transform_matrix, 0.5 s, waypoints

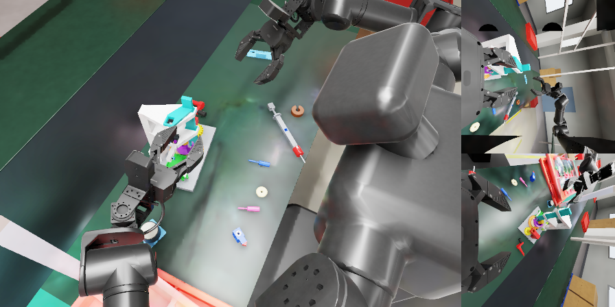R 400 -316 190, 40 58 -71, 83 -56 0, 107. L 400 -13 255, 13 -97 -19, -99 -11 -12, 59. Camera 101 321 886, 25 -46 -85, -88 -47 0
right matrix: 0.403 0.825 0.395 0.400 0.587 -0.564 0.580 -0.316 0.702 -0.002 -0.712 0.190; gripper: 0.107
left matrix: -0.097 -0.987 0.127 0.400 -0.202 -0.105 -0.974 -0.013 0.975 -0.120 -0.189 0.255; gripper: 0.059

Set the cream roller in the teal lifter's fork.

right matrix: 0.403 0.826 0.395 0.400 0.586 -0.564 0.582 -0.315 0.703 -0.003 -0.711 0.190; gripper: 0.108
left matrix: -0.270 -0.963 -0.014 0.358 -0.432 0.134 -0.892 -0.038 0.860 -0.234 -0.453 0.227; gripper: 0.060
